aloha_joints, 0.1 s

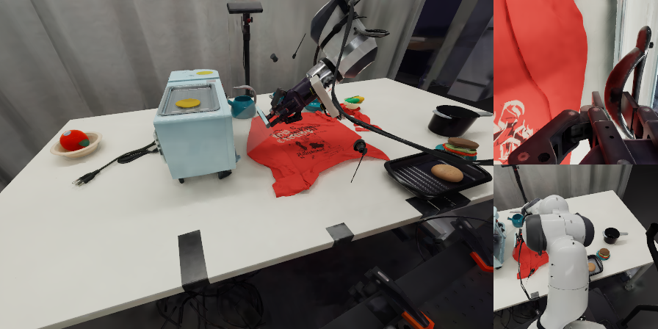R joints -29 43 25 -99 50 131 -33, 690 65 101, 20 76 -62, 16 59 79, 26. Camera 159 382 404, 72 -30 -62, -41 -91 -3
[-0.509, 0.754, 0.431, -1.722, 0.877, 2.284, -0.575, 0.29]

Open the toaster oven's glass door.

[-0.565, 0.825, 0.475, -1.705, 0.938, 2.245, -0.680, 0.29]
